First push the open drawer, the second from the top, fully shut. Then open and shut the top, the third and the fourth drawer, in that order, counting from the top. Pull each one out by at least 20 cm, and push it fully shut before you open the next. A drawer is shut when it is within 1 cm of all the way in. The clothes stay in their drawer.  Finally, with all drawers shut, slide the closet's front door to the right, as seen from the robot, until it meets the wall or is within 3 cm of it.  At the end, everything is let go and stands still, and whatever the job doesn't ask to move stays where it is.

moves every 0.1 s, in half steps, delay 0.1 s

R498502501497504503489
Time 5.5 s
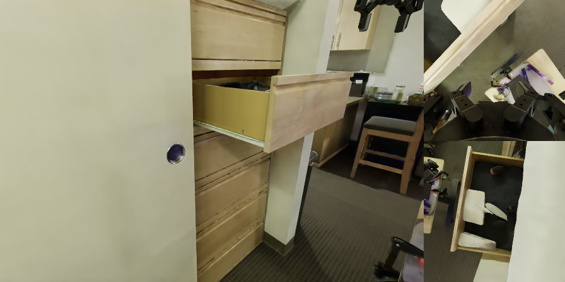C521 R608480392498600499600502501085

R497504503494508505489
R492508506483520511479
R488512507474532516479
R483518511460550524475
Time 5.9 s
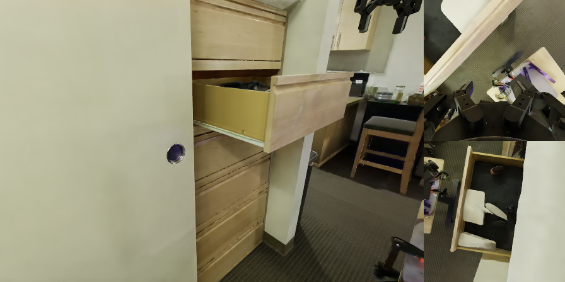C521 R607481393495600496600504496074

R480524513448564531479
R477530516436580539475
R475534520425592545478
R475536520418600548475
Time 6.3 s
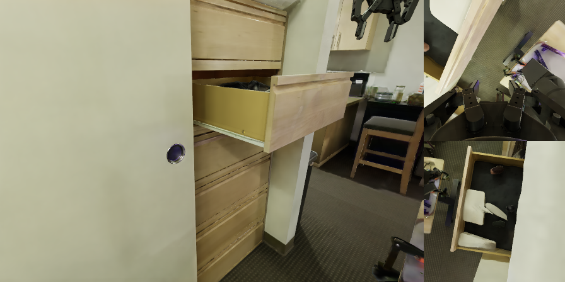C521 R605484394479595478594513467053

R476538524415606551479
R477538526411608551475
R479536528409608553479
R481534531407608554475
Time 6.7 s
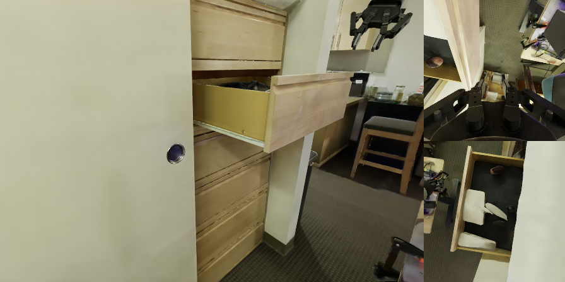C521 R602488397447576463567512427032

R481530533406608555479
R482528538407608557475
R484526541406606558479
R486524547406606558485
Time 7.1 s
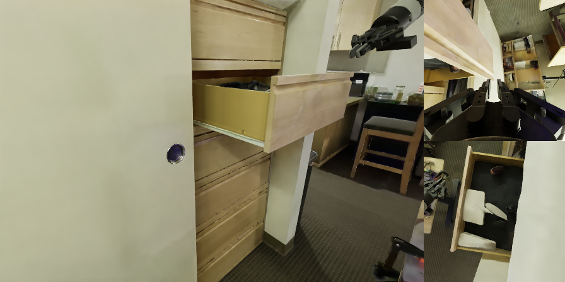C521 R599492401417547470528489405011

R489524550406604558489
R493526552404604559500
R494528553404602559500
R499534552403600558500
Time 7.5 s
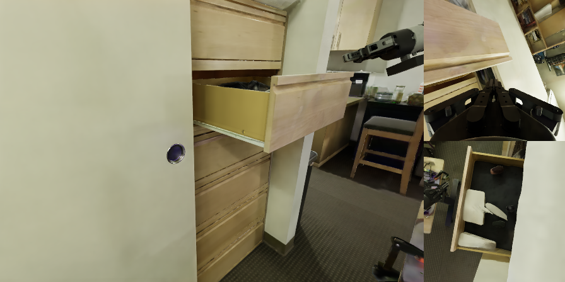C521 R598494407402517498494455411001

R501540553401600559500
R505548550399596556499
R508554545397594554499
R509560537401586549499
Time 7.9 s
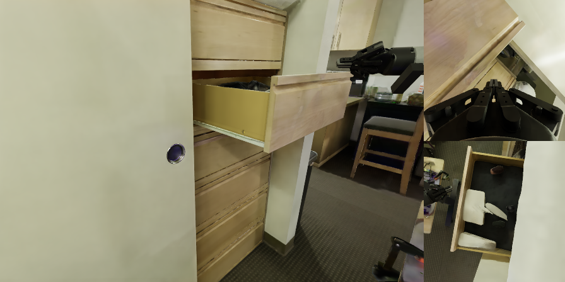C521 R598498413406501535478421443001

R508562529403580542499
R509558521412570535499
R506552513420560528499
R503538507432548521499
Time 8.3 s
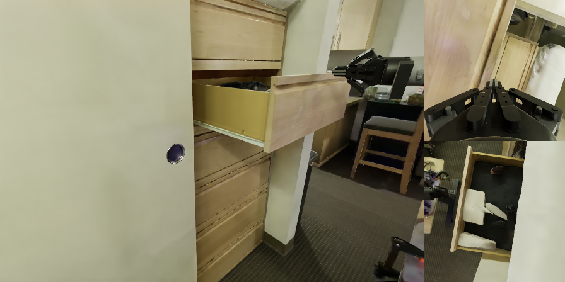C521 R599505418422505563482403485001

R501528504441540516499
R493518508459528510499
R486510514474518506499
R483506517484510503499
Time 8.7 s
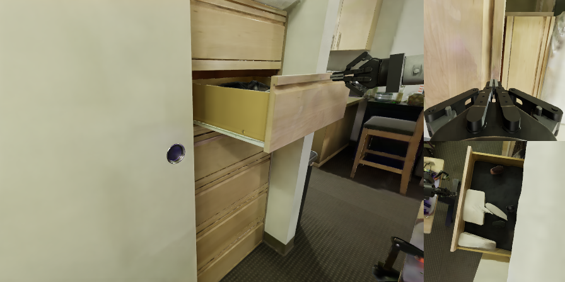C521 R599508419432515572488401509001

R479502519493504501499
R479502519
R479502519
R479502519
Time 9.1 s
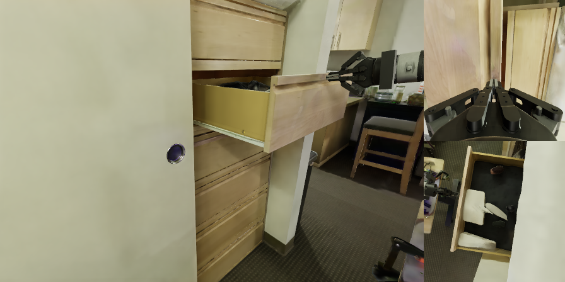C521 R596508421433517573488401512001

R479502519
R474502526
R467502532
R449502551503500503499
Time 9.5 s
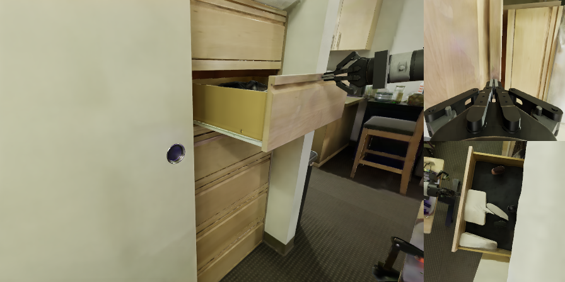C521 R594508424433517573488401512001

R433502570506500508499
R412502591514500514499
R397502608522500521499
R388500619529500530499
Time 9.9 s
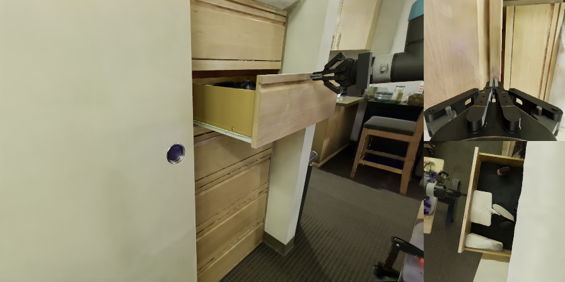C521 R586508433433512573491401509001

R383500625536500535499
R379500628540500540499
R379498628543500540499
R378498629541500539499
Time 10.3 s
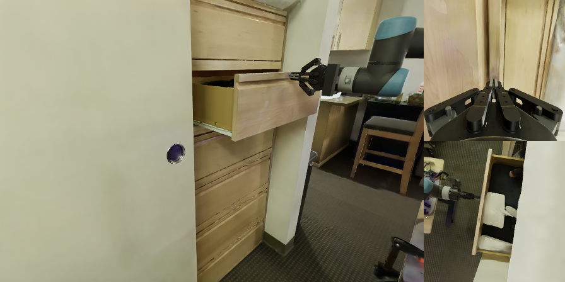C521 R573508446432495573503400496001

R376498630540500537499
R375498632532500531499
R372500634524500524499
R378500626515500516499
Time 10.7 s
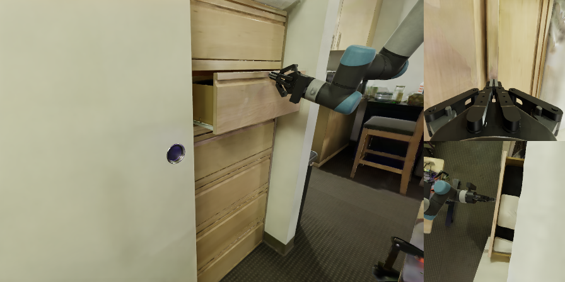C521 R557508464435471570519404479001

R385500618510500510499
R402500602505500506499
R415500586
R436500564
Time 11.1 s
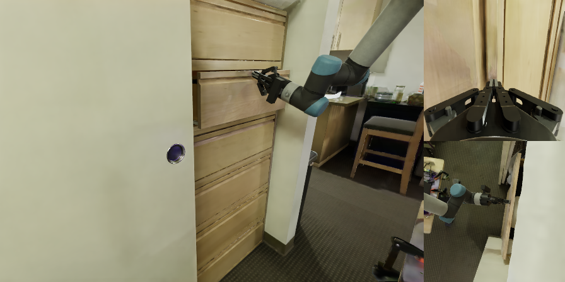C521 R544508478436466569523406475001

R451500547
R470502529
R480502516
R489502509
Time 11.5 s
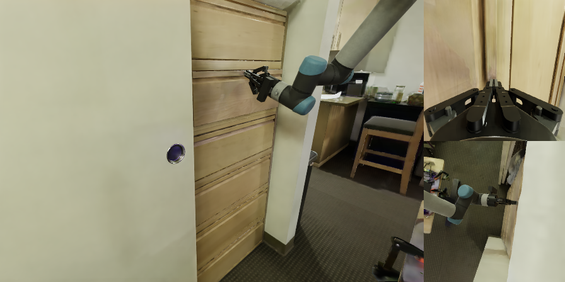C521 R539508484437465569524406475001

R494502502
R496504501
R497504500
R497502500
R497502500
R497502500
R496504501
R494504502
R493502503
R493502503
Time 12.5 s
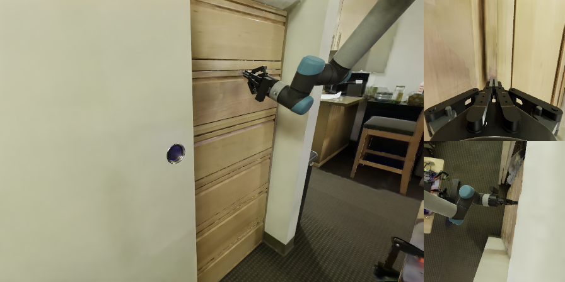C521 R538508485437465569524406475001

R494504502
R494504502
R496502501
R502502493
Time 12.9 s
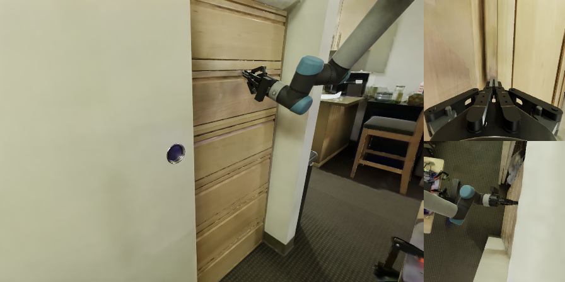C521 R538508485437465569524406475001

R509500485
R525484470499500498530
R536468456499500498530
R545428448500500500530
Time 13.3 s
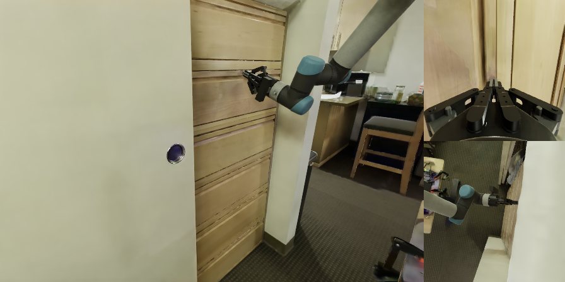C521 R539507483437466569523406475001

R550394444500500500530
R544350452500500500521
R535318461500500500507
R522296477
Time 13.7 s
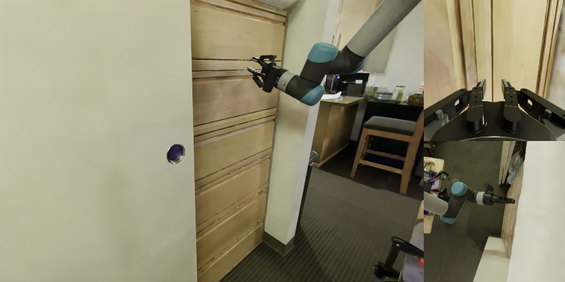C521 R544495478437465569524406475031

R510284490
R498294504
R488304514
R479336522
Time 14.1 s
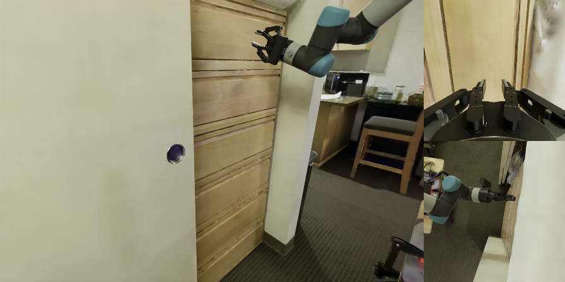C521 R545468477437465569524406475032

R473362527
R474398526
R476428522
R484456515
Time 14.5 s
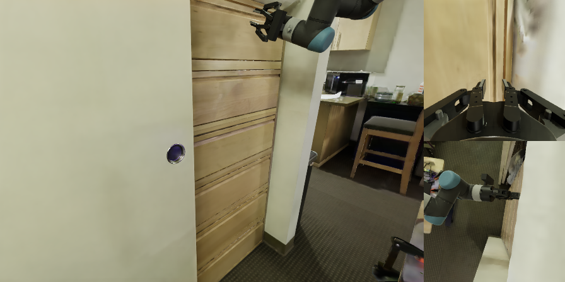C521 R542452480437465569524406475032

R489474509
R493488503
R496496501
hold
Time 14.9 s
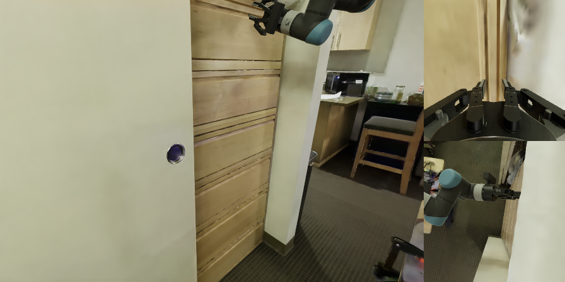C521 R541449481437465569524406474032

hold
R497504500
hold
hold
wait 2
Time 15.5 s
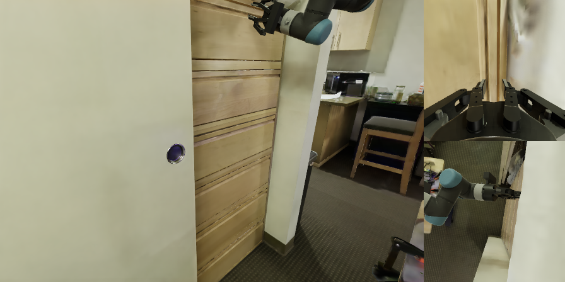C521 R541449481437465569523406475032

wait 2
R493492508
R487486516
R481482521
R479482525
R479484525
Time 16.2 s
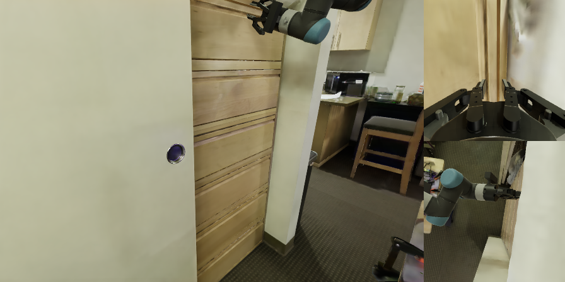C521 R539448483437465569523406475032

R480488523
R482492519
R484494515
R490496510
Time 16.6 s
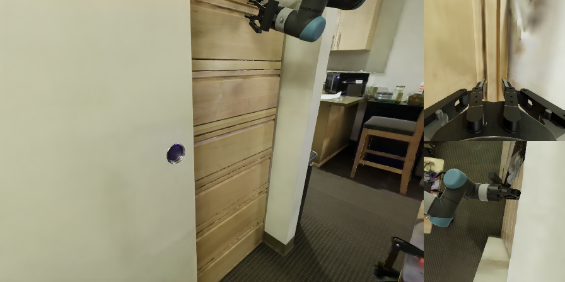C521 R537446486437465569524406475032

R494496505
R497486503
R500476500
R500470500
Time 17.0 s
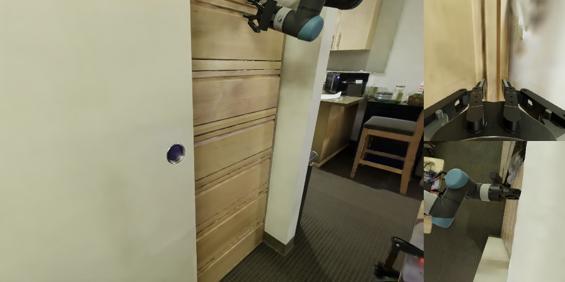C521 R536446487437466569523406475032

R502464499
R503464497
R503464497
R505464493
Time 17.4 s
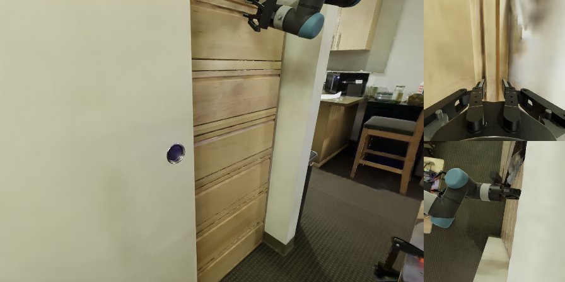C521 R536445487436468570523405477032

R508464491
R518462481
R526462472507500502500
R539464456507500502500
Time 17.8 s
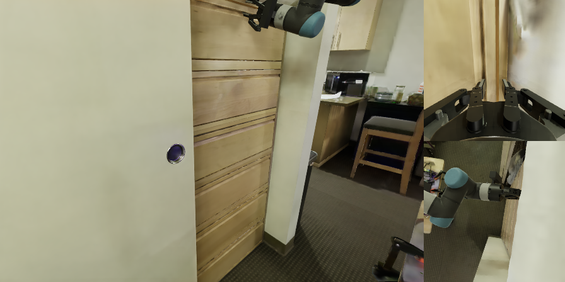C521 R536445486436468570522405477032

R549464446507500502500
R563464431507500502500
R574466420507500502500
R584466407505500503500
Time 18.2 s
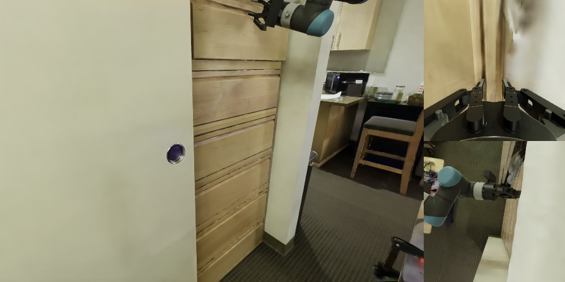C521 R542445480436469570522405478032

R592468398507500505500
R597470394507500505500
R600470391508500504500
R602472390508500504500
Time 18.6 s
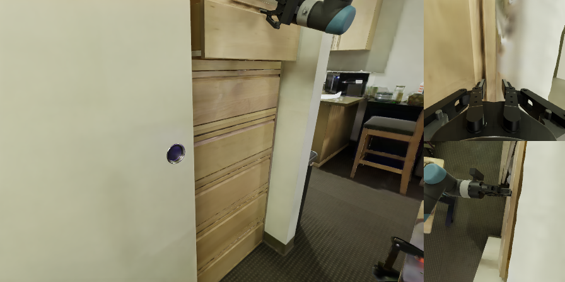C521 R551445470436469570522405478032

R602472387507500502500
R602474390507500502500
R600476391507500502500
R590478402507500502500
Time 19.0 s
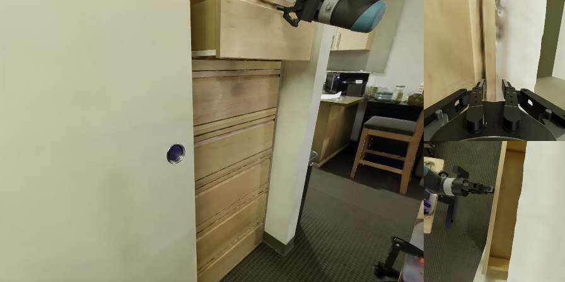C521 R565445455436469570522405478032

R581478412507500502500
R563488431507500502500
R547496450507500502500
R532506464507500502500
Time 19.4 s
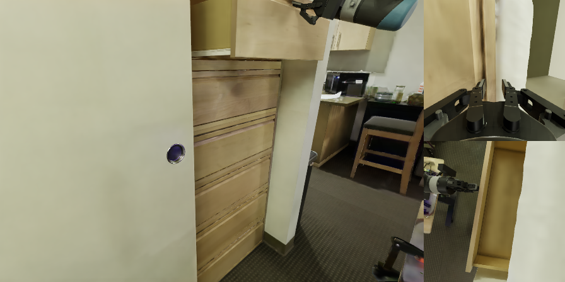C521 R573445446436468570522405477032

R521514475507500502500
R516514482
R514514486
R514502486501502502469
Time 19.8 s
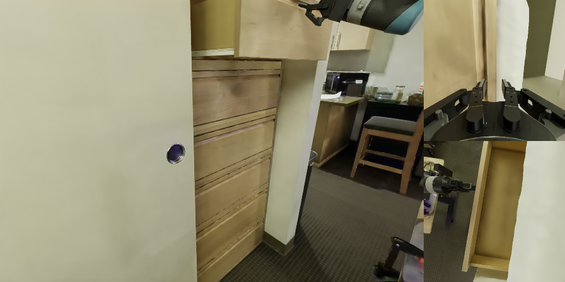C521 R576447443436466569523406475032

R514492486500502500469
R511488488500502500469
R509490492
R506494495500500500478
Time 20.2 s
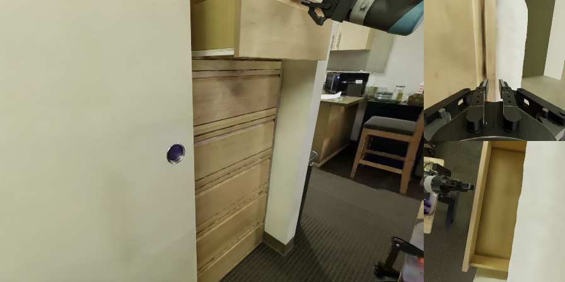C521 R577446442436466569523406475015

R506496498500500500493
R504498499
R504498499
hold
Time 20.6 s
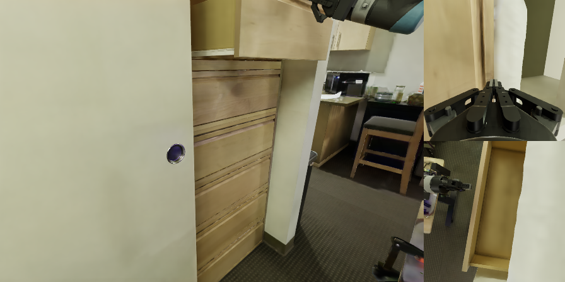C521 R577446442436466569523406475001

hold
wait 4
R495502504
R489502509
R486502514
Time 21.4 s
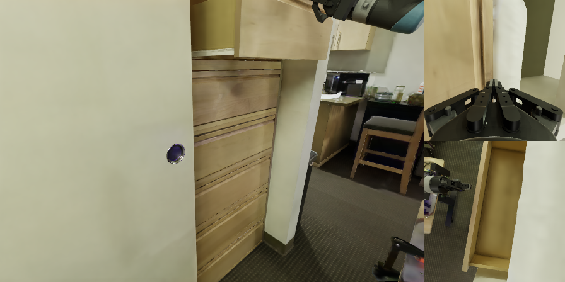C521 R577446442437466569523406475001

R483500517
R479498519
R481496521
R479496522
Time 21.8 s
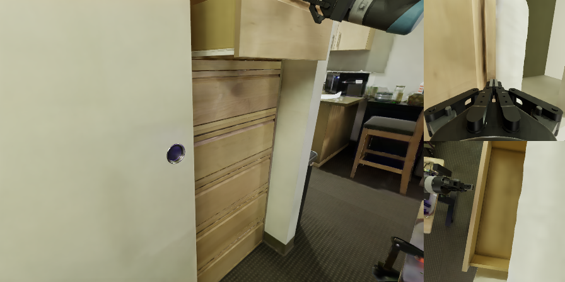C521 R576446443437466570523406475001

R479496522
R473496527
R469494532
R454494548
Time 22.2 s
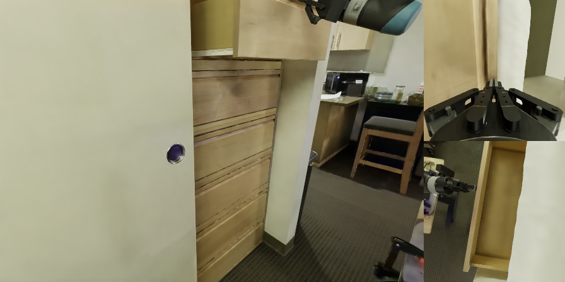C521 R574446446437466570523406475001

R442496562
R420496585
R403496603
R388496619
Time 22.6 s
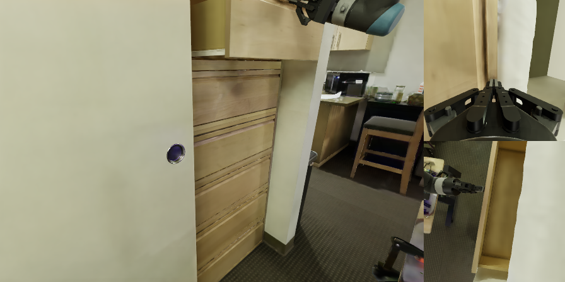C521 R566446454436466570523406476001

R376496630
R376496633
R376496633
R388496619
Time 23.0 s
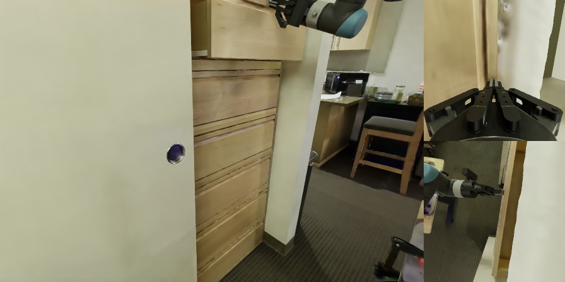C521 R552446469436467569523406476001

R399496607
R418496586
R434496568
R450496550
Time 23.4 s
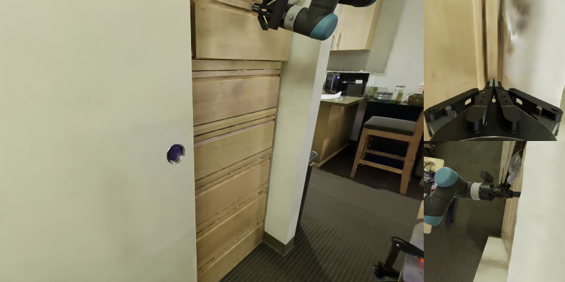C521 R542446480436466569523406475001

R463496537
R475496523
R483496514
R496498501
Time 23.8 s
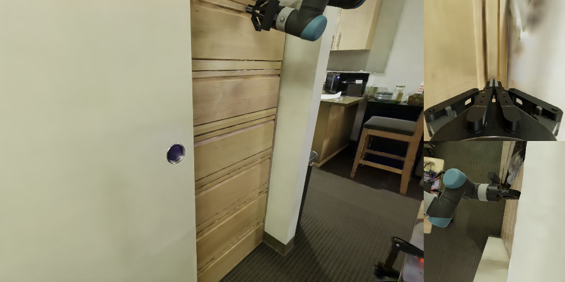C521 R537446485436466569523406475001

R505502491
R518526475501500502530
R530548463501500502530
R537592457501500502530
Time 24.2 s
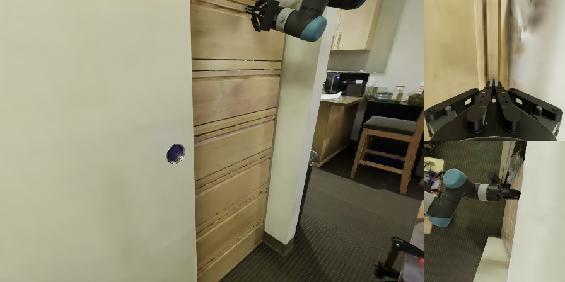C521 R538448484437466569523406475001

R540630455502500499530
R537670457502500499521
R535700461502500499506
R529724469
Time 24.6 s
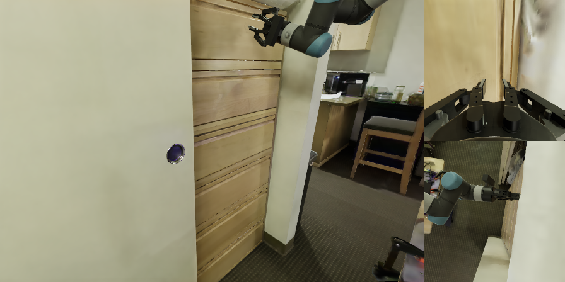C521 R542462479436466569523406475031

R524738473
R519744479
R515748483
R508750488
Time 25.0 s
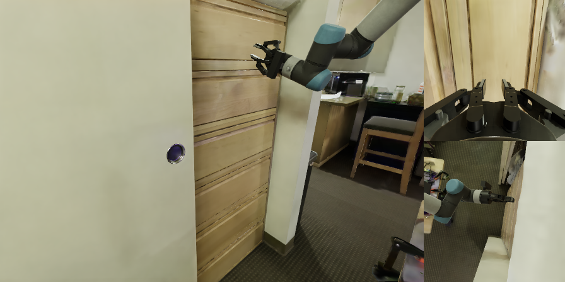C521 R545489476436466569523406475031

R507752492
R502752496
R499752498
R494752505
